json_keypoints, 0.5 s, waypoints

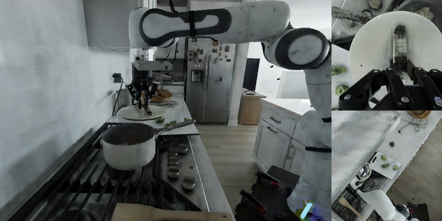R 575 364 243, -1 0 -100, 18 98 -1, 24. Camera 50 744 421, 68 -67 -30, -69 -72 2
{"arm": {"points": [576.5, 364.6, 362.7, 571.2, 342.7, 242.8, 579.1, 385.5, 242.5]}}

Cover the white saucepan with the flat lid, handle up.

{"arm": {"points": [540.2, 450.6, 335.4, 537.1, 440.0, 215.5, 540.7, 459.8, 215.4]}}
